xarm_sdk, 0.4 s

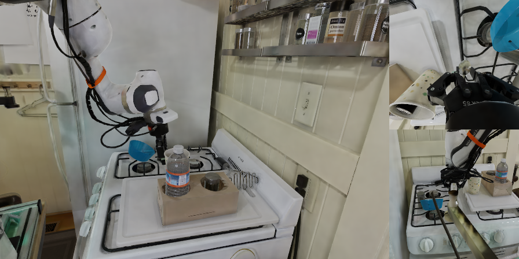R 523 184 95, 17 -5 -98, 40 92 2, 37. Camera 258 -543 492, 45 83 -32, 89 -46 6
arm.set_servo_cartesian([523.1, 183.6, 95.3, 178.9, 10.1, 156.5])
arm.set_gripper_position(366)

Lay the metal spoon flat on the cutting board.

arm.set_servo_cartesian([514.6, 177.5, 112.1, 180.1, 9.6, 157.4])
arm.set_gripper_position(2)
